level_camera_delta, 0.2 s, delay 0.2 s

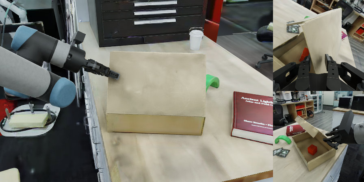R -79 389 726, 86 49 15, 38 -42 -82, 30. Camera 574, 0 53 85, 100 0 0

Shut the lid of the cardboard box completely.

R500510531478478490499
